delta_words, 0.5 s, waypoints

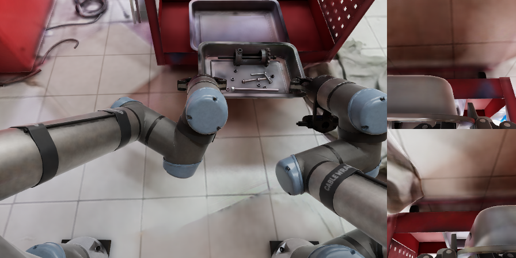R 328 571 443, -1 66 75, -100 0 -1, 19. L 25 566 441, 0 66 75, -100 0 -1, 18. Camera 767, 0 90 44, 100 -1 0

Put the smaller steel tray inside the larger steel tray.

R right 6 up 4 away 3 tipaway 0 close 18 L right 7 up 1 ccw 1 close 17
